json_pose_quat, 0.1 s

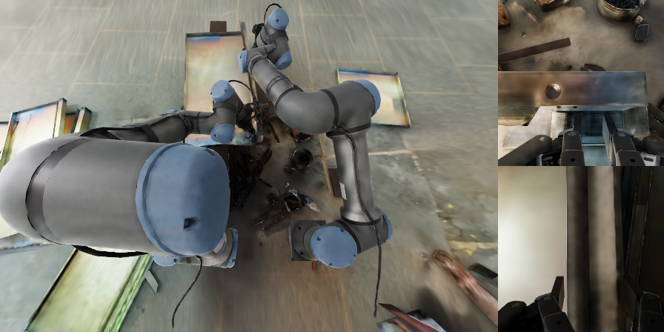R 898 22 283, 30 39 -87, 12 -92 -37, 56. L 488 -6 248, 6 -37 -93, -99 -13 -1, 21. Camera 65 13 948, 33 0 -94, 1 -100 1
{"right": {"position": [0.898, 0.022, 0.283], "rotation": [0.199, -0.966, -0.030, -0.160], "gripper": 0.056}, "left": {"position": [0.488, -0.006, 0.248], "rotation": [0.121, 0.736, -0.650, 0.147], "gripper": 0.021}}

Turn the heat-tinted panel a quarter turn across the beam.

{"right": {"position": [0.897, 0.019, 0.281], "rotation": [0.199, -0.967, -0.034, -0.157], "gripper": 0.066}, "left": {"position": [0.486, -0.005, 0.243], "rotation": [0.123, 0.736, -0.650, 0.144]}}
